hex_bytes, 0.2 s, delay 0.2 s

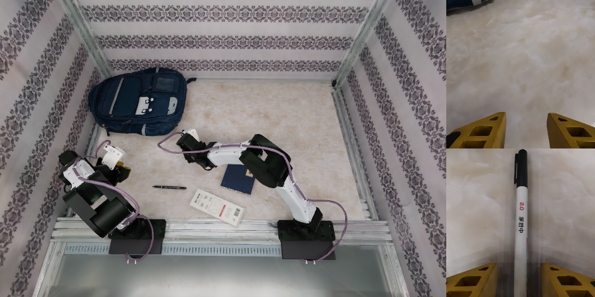R -131 939 528, -30 75 59, 89 0 45, 30. L -379 868 411, 37 74 56, 83 0 -55, 29. Camera 954, 0 87 49, 100 0 0

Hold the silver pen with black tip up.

80A7F280480F8077FEAAA800800800800800800B00
